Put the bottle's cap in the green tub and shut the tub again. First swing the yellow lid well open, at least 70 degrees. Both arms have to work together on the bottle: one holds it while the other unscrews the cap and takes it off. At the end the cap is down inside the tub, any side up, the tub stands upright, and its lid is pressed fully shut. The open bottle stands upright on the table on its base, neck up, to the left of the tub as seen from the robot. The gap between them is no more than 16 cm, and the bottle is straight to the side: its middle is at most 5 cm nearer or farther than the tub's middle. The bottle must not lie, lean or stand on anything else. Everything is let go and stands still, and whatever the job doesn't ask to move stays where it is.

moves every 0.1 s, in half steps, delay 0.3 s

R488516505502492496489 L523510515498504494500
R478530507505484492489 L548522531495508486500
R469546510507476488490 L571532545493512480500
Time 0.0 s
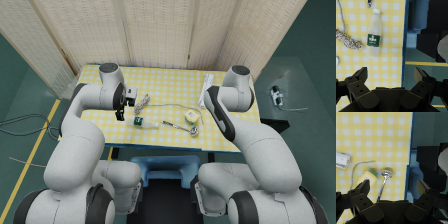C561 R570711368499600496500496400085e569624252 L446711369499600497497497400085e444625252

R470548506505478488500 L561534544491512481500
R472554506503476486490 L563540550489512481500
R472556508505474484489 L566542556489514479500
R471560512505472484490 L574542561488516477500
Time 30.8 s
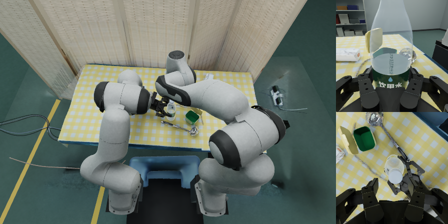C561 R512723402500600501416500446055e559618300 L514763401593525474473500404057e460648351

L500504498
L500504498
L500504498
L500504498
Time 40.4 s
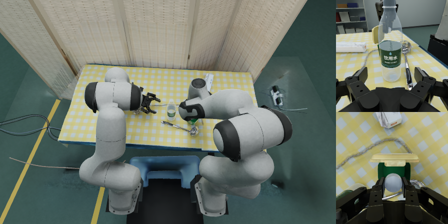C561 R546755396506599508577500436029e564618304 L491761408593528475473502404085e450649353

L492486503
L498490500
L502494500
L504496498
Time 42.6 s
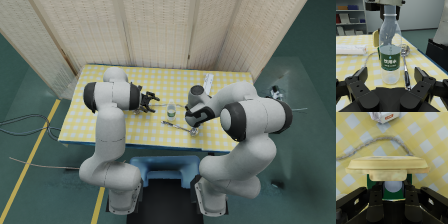C561 R549769396509599507577498436029e572623319 L489758408593526474473500404085e450648353

R489520509
R489514509
R491510509
R491508509502500504514
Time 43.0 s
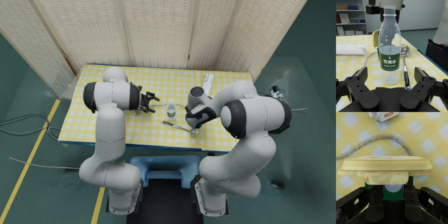C561 R549772395509599507577498436029e573624322 L489758407593525474473500404085e450648352

R491508509502500504506
R492508507500500504506
R494508504
R498504502
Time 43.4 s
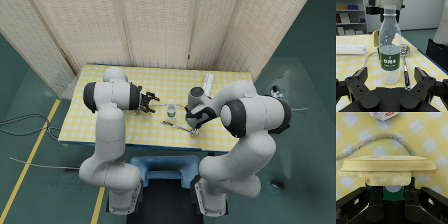C561 R548773396508599508577499436032e573625323 L489758408593526474473500404085e450648352

R500502502
hold
hold
hold
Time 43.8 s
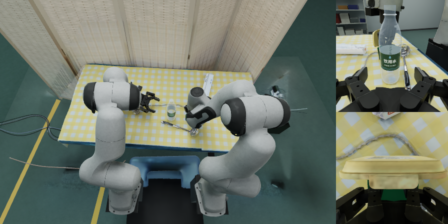C561 R548774396507599508577500436035e574625324 L489758408593526474473500404085e450648352

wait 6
R500456498506500496465
R498414496511500491465
R500374494517500485466
R507346486521498479481
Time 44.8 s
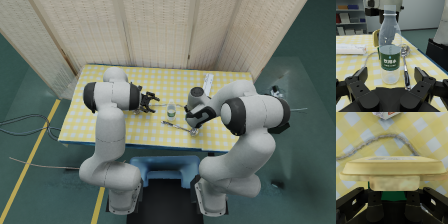C561 R547774397506600508577500436035e573625323 L489758408593526474473500404085e450648352

R525340478520500475500
R535344478520500473500
R552382497515502477500
R563420518511502483500
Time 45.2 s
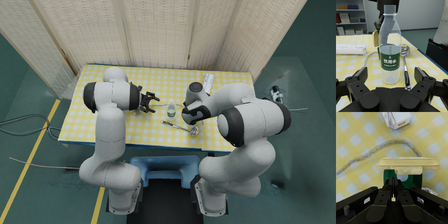C561 R544760400507599514577503436001e568621312 L489758408593526474473500404085e450648352

R559460518503502490499
R566494534
R571510549
R557514542
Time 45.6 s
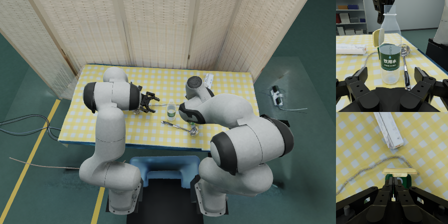C561 R548741403516596523577502437001e561617295 L489758408593526474473500404085e450648352

R538536534
R519556521
R502562504
R490562495
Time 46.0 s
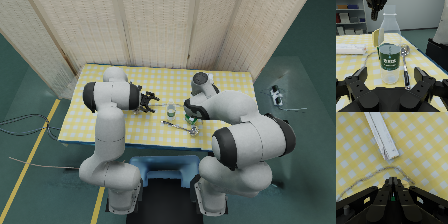C561 R557740408518595524577501436001e562617297 L489758408593526474473500404085e450648352

R483552485
R480544477
R476540470
R474538464
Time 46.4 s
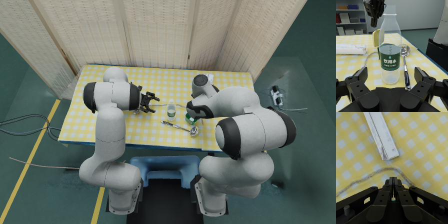C561 R557748408518596522578499437001e566618304 L489758408593526474473500404085e450648352

R469540458
R467540456
R467544454
R469546458
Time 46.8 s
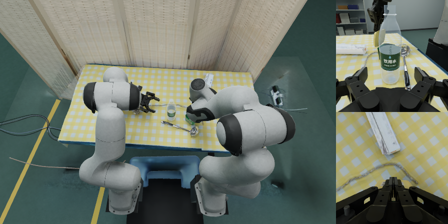C561 R555753406518596522578499437001e567619307 L489758408593526474473500404085e450648352

R476538466
R480536471
R484534475
R484532477
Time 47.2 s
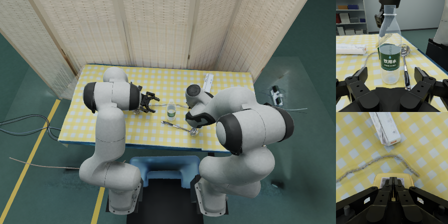C561 R550757400519596522578499437001e567619308 L489758408593526474473500404085e450648352

R487530479
R489528479
R493526478
R497526478
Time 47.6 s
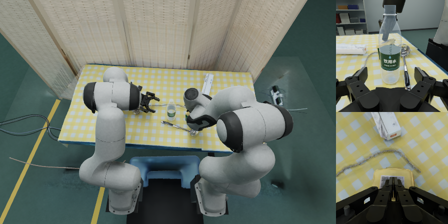C561 R548761398519596522578499437001e567620311 L489758408593526474473500404085e450648352

R499524478
R499520482
R501516486
R501512490
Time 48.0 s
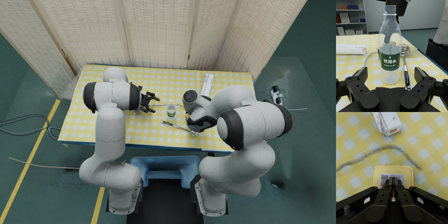C561 R547763396519596522578499437001e568620312 L489758408593526474473500404085e450648352

R501512490
R501512490
R501512488
R501510488
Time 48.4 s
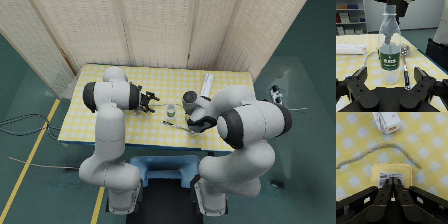C561 R547764396519596522578499437001e568621313 L489758408593526474473500404085e450648352

R501510490
R501510490
R501510490
R499470488
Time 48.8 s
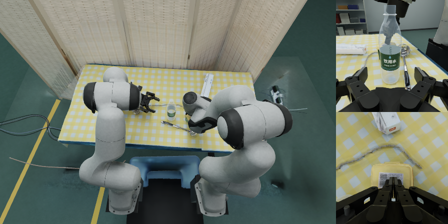C561 R547764396519596523577500437001e568621313 L489758408593526474473500404085e450648352

R499428488
R489388485500500500540
R485356481506496494540
R494378474507496488540
R502414472507498488540
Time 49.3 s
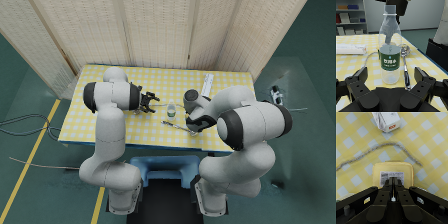C561 R546762396515597519576501435001e567620310 L489758408593526474473500404085e450648352

R514454471503500492540
R521484477500500494540
R519494481498500496534
R515494485498498496521
